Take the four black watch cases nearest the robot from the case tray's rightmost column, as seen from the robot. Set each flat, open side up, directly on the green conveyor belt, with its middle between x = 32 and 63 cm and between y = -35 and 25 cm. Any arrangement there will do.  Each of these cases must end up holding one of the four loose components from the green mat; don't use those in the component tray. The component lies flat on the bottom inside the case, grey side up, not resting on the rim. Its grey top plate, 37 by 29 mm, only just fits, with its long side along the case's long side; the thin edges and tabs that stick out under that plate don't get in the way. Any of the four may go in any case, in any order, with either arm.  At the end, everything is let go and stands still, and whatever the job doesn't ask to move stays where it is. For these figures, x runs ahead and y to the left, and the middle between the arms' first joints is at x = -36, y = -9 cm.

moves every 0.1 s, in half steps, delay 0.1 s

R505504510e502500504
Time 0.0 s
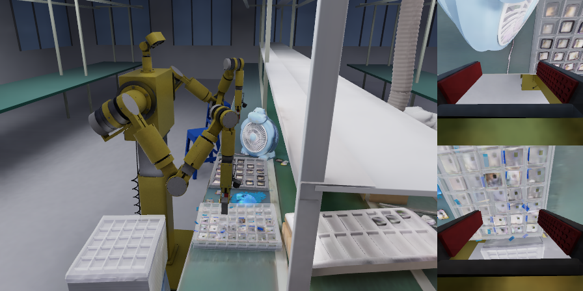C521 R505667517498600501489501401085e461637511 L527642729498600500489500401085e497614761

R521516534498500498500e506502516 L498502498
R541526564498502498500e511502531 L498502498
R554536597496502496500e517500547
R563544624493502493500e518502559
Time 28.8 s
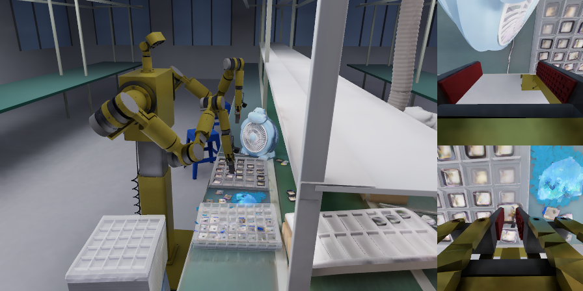C521 R516674618516599502489504401020e473625558 L527642729498600500489500401085e497614761

R504496500502500500508e507492491
R502500498500500500508
R500500500500500500508
R500498500500500500508
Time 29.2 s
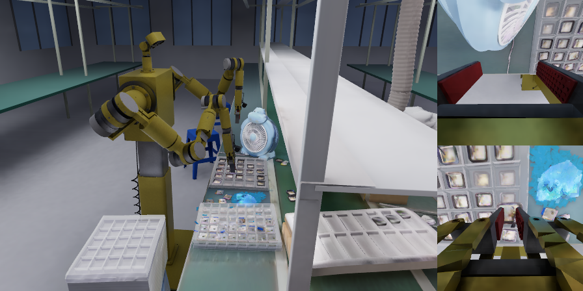C521 R516671618516599503489505401020e475623557 L527642729498600500489500401085e497614761

R510504497500500500508e502498498
R537516490500496498508e509494485
R572530475498494496508e515488472
R604540455497494492508e520482462
R630542437499492490508e523478449
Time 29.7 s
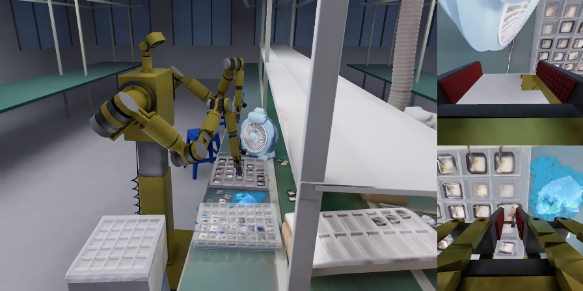C521 R528676615518598504493505400020e477621553 L527642729498600500489500401085e497614761

R648540413497492488508e527472445
R656534390497494486508e525468443
R653524378496494484508e523468443
R640512374494496482508e519466448
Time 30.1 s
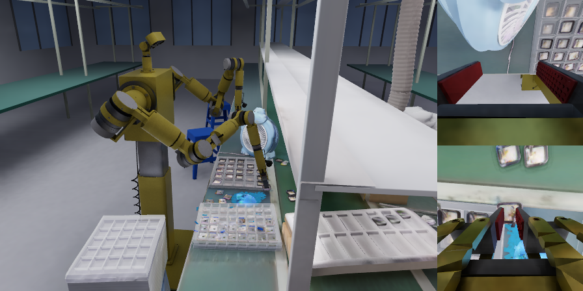C521 R560684596528596504501504400020e482615542 L527642729498600500489500401085e497614761

R619502380494498484508e514470456
R587496401495498488508e511476467
R550496439497500492508e506486479
R518498478500500496508e501496492
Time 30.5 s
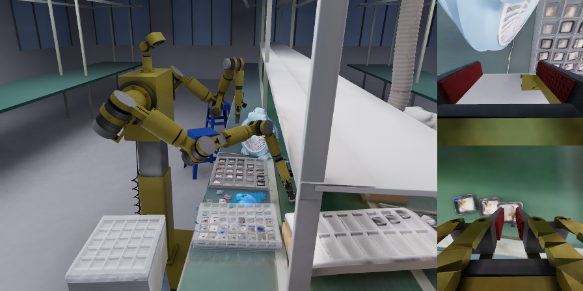C521 R583685574538593502504500400020e485610533 L527642729498600500489500401085e497614761

R502500496500500500508
R500500500500500500508
R500500500500500500508
R498500500500500500508
R500500500500500500508
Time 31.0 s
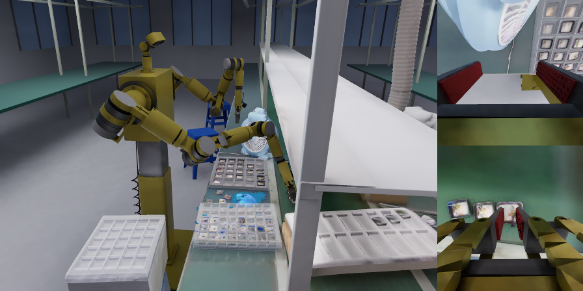C521 R584685572539592501504500400020e485609532 L527642729498600500489500401085e497614761

R500500500500500500508
R500500500500500500508
R500500498500500500508
R500500500500500500508
R500510500500500500508
R500520502500500500508
R498526502500500500508
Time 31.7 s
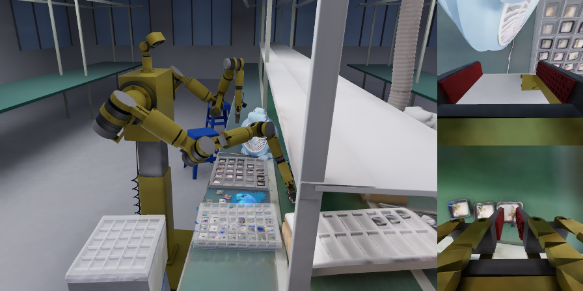C521 R584686572539592502504500400020e485610532 L527642729498600500489500401085e497614761

R498524500500500500508
R498516500500500502508
R500508500500500502508
R500506500500500500508
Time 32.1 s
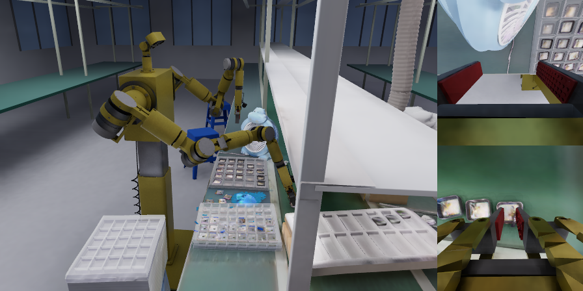C521 R584691572538592501503500400020e484611533 L527642729498600500489500401085e497614761

R500506500500500500508
R500504500500500500496
hold
hold
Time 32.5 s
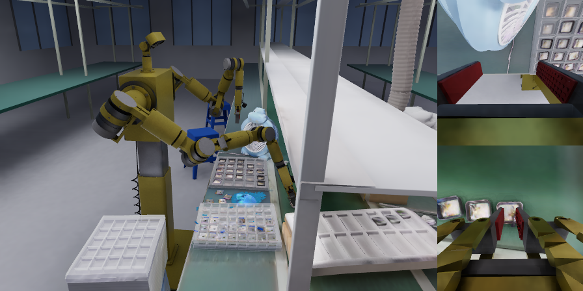C521 R584691572538592502504500400019e484611533 L527642729498600500489500401085e497614761

hold
hold
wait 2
R500488498
R502476496
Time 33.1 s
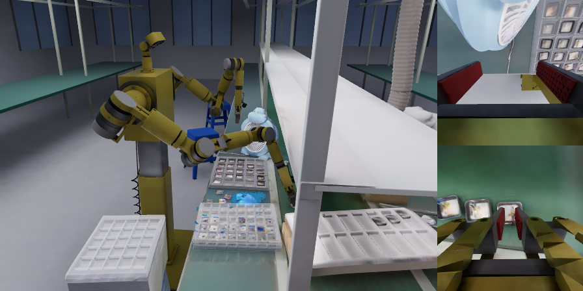C521 R584691572538592502504500400017e484611533 L527642729498600500489500401085e497614761

R504482498
R494484499
R484480500
R488486499
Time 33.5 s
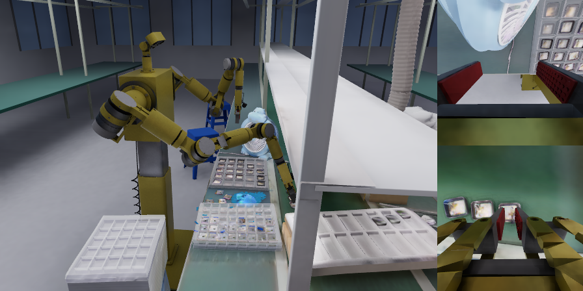C521 R583686572538592502504500400017e484610532 L527642729498600500489500401085e497614761

R490486499500500500540
R488480499500500500540
R488476499500500500531
R488476499500500500512
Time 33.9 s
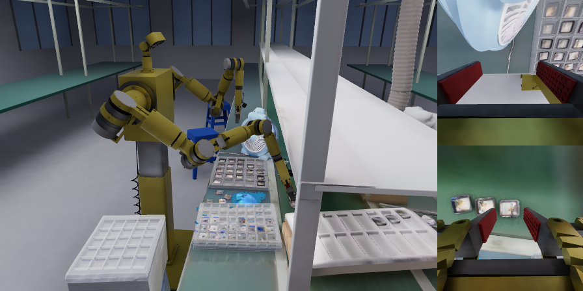C521 R580682572538592502504500400052e484611529 L527642729498600500489500401085e497614761

R488476499e495510494
R492486499e496510500
R498496502
hold
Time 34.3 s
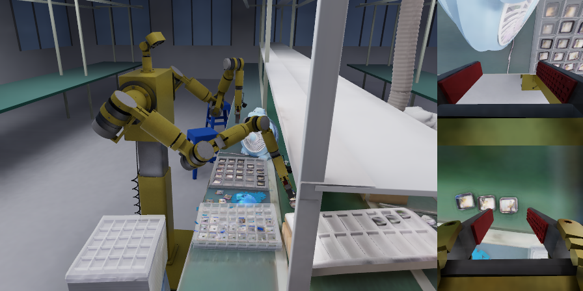C521 R578679571538593501504500400057e483612528 L527642729498600500489500401085e497614761

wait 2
R493504507e498504502
R471512531502502504500e495510511
R440520560505506510500e494516523
R412524583506508516500e489524535
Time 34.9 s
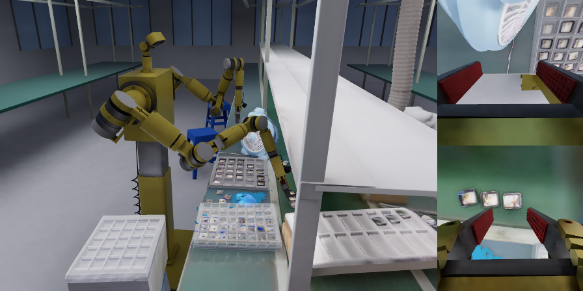C521 R574681575536593502501501400057e483614530 L527642729498600500489500401085e497614761

R387526600506510518500e486530544
R368524610506510520500e480534546
R354518607506510520500e477536551
R347508604506512518500e473536551
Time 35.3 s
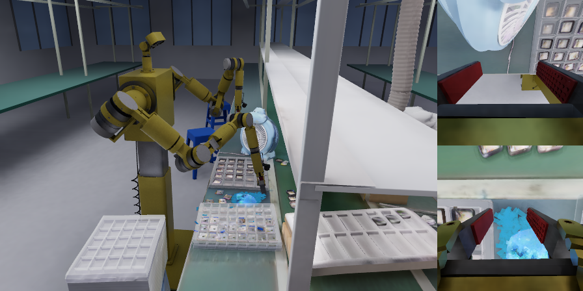C521 R548686596523597503491505400057e479620539 L527642729498600500489500401085e497614761

R346500594504512518500e473532555
R353490581504512516500e471528555
R368484567503510514500e471524549
R385480552501508512500e474518545
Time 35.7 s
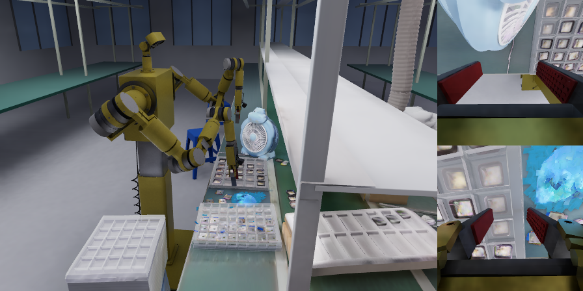C521 R516685614511599504480506402057e474627550 L527642729498600500489500401085e497614761

R405480538501508508500e478514538
R432484527501506506500e483510528
R461490516e490504517
R487496507e497502506
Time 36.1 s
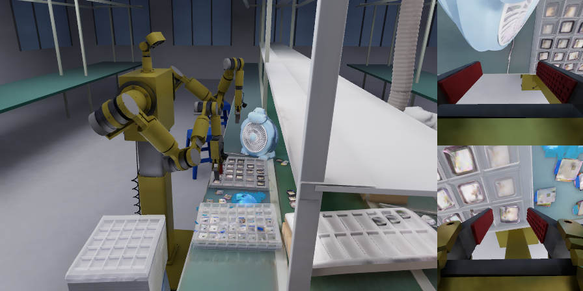C521 R498681621505600504474505403057e469630557 L527642729498600500489500401085e497614761

hold
hold
hold
hold
R500506500500500500460
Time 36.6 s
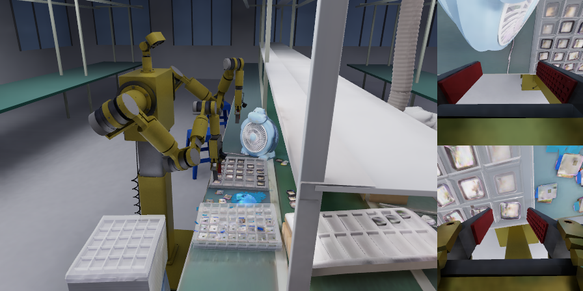C521 R497681622505600504474505403057e469630558 L527642729498600500489500401085e497614761

R500514500500500500460
R500518498500500500463
R500518498500498500483
R498518498
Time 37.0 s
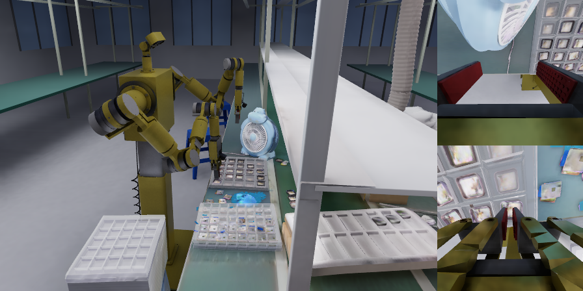C521 R496683623505600505475506403007e468631557 L527642729498600500489500401085e497614761

R498518498
R500514498
R500510498e486512505
R500508500e485512510
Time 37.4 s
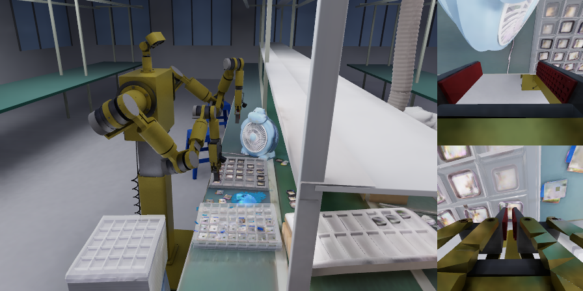C521 R496687622505600504476505403007e467633556 L527642729498600500489500401085e497614761

R496508502
R500504500
R500504500
hold
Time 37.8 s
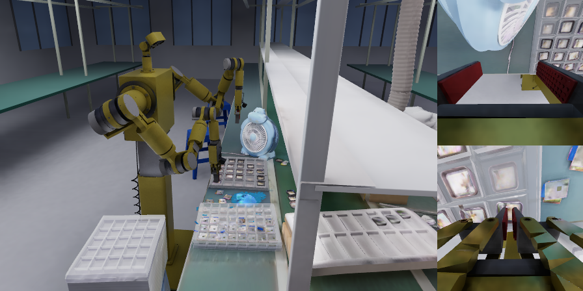C521 R496688622505600504476505403007e466634557 L527642729498600500489500401085e497614761

R500504500
R500502500500500500521
R500500500500500500521
R500500498500500500515
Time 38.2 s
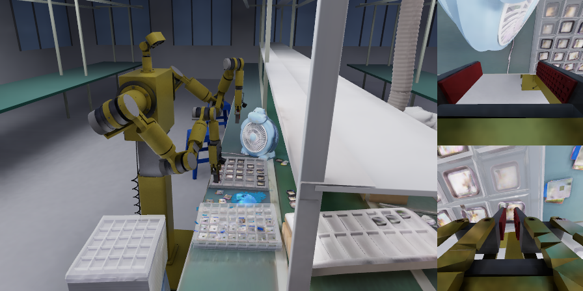C521 R496688623505600504476505403016e466634557 L527642729498600500489500401085e497614761

R500500500500500500508
R500500500500500500508e492504505
R500500500500500500508
R498490502500500500508
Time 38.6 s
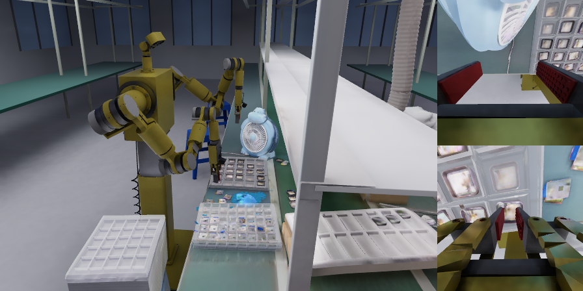C521 R496688623505600504476505403020e465635558 L527642729498600500489500401085e497614761

R500478502500500500508
R500472502500500500508
R500482502500500500508
R506484499500500500508
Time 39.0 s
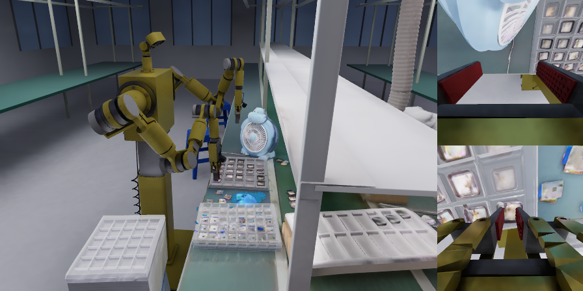C521 R496685622505600503476504403020e466633559 L527642729498600500489500401085e497614761

R511478493500500500508
R513474493502500500508
R511476491500500500508
R511478491500500500508
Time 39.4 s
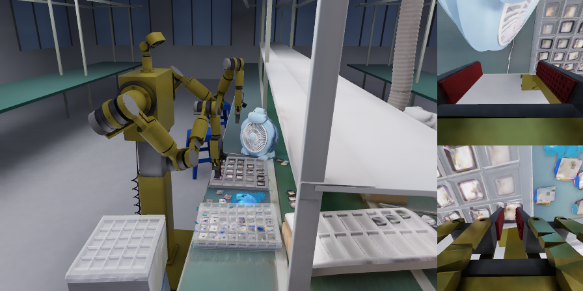C521 R498681621505600503476504403020e468631559 L527642729498600500489500401085e497614761

R511476493500500500508
R511476493500500500508
R513476493500500498508
R513476493500500500508e521478488
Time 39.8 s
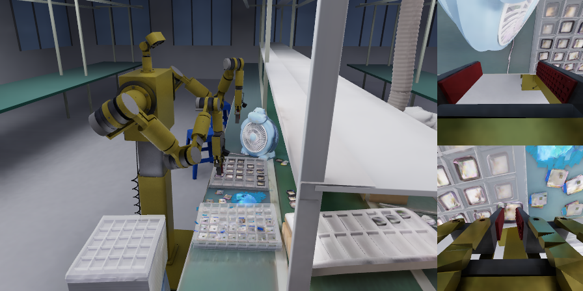C521 R500676619505600503476504403020e470628558 L527642729498600500489500401085e497614761

R511478491500500500508e521478486
R509488493500500498508
R502496498500500500508
R500498500500500500508
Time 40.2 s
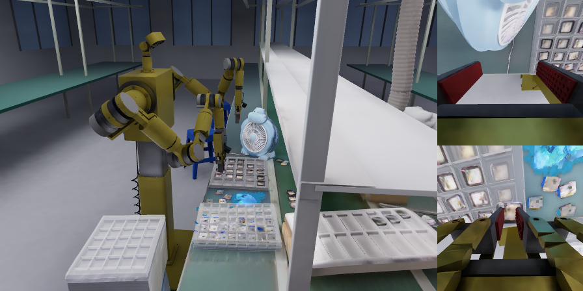C521 R502672618505600504476505403020e473625557 L527642729498600500489500401085e497614761

R500500500500500500508
R500500500500500500508
R510504497502500500508e501500494
R537516490502498498508e506498483
R576530476501496494508e511494471
R610540457501496490508e516492456
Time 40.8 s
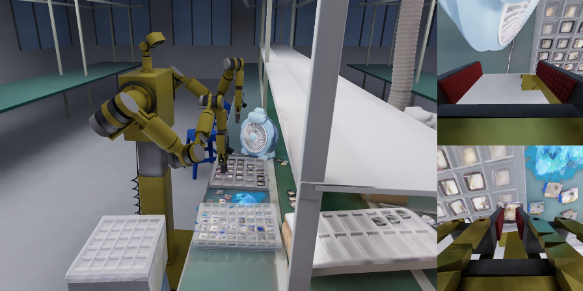C521 R508674617506600505478507403020e474624554 L527642729498600500489500401085e497614761

R640546434501494488508e519488446
R662544408498494484508e520484440
R673538380494494480508e520480436
R675530360492492477508e518478434
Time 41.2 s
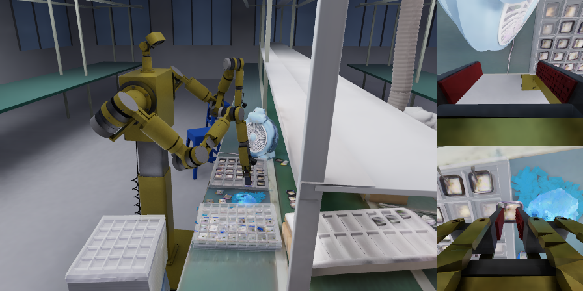C521 R540683602517598506485509401020e478622543 L527642729498600500489500401085e497614761

R664518347492492477508e514478434
R643508343490494479508e510478441
R615500358488494481508e507480451
R581498387489496487508e504484463
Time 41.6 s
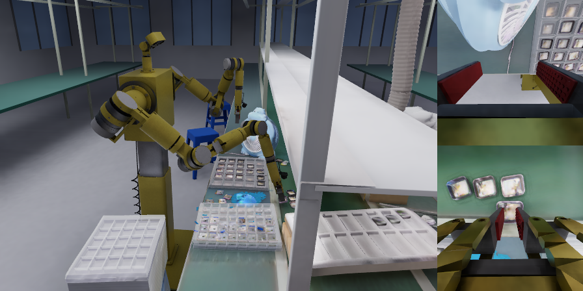C521 R574687571533594502494504400020e481617530 L527642729498600500489500401085e497614761

R545498431493498493508e504490478
R515498472498500496508e499498490
R501500494500500500508
R500498500500500500508
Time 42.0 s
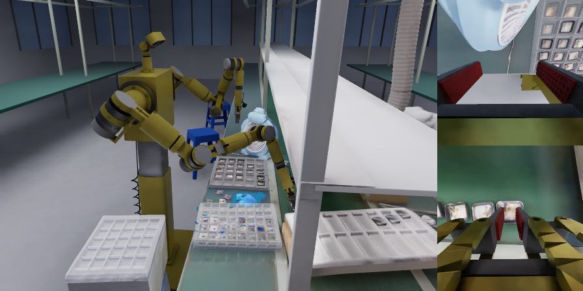C521 R582687558538592498495500400020e482615526 L527642729498600500489500401085e497614761

R500500500500500500508
R500500502500500500508
R500500500500500500508
R500508500500500500508
R500514502500500500508
R498518502500500500508
R500518500500500500508
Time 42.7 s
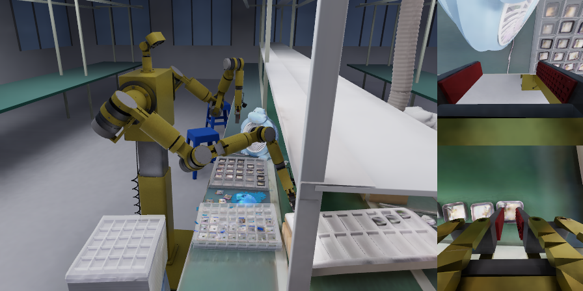C521 R583688558539592498495500400020e481616526 L527642729498600500489500401085e497614761

R500512500500500500508
R500506500500500500508
R500506500500500500508
R498506500500500500508
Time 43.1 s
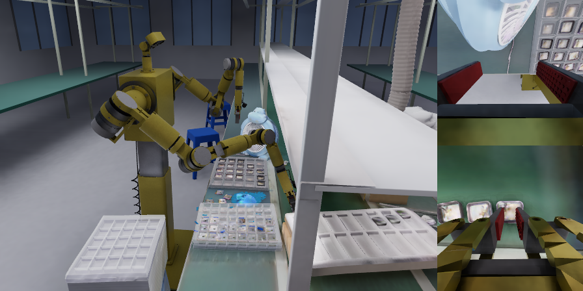C521 R583690558539592498495500400020e481617526 L527642729498600500489500401085e497614761

R498504500500500500496
hold
hold
hold
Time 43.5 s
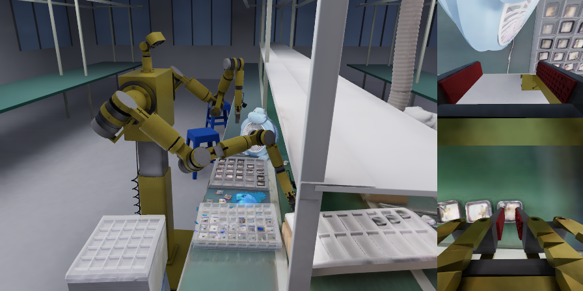C521 R583691558539592498495500400018e481617526 L527642729498600500489500401085e497614761

hold
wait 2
R502488500
R502476498
R502480498
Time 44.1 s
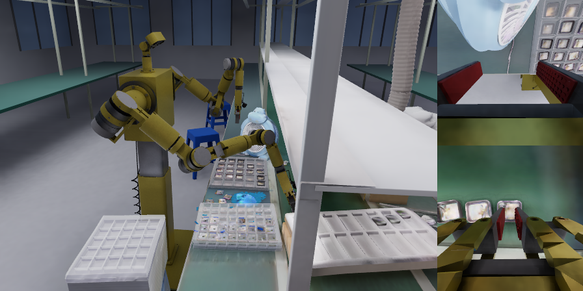C521 R582691557538592498495500400017e481617526 L527642729498600500489500401085e497614761

R494484499e503492486
R484482500e498498480
R490486497
R492484501500500500536
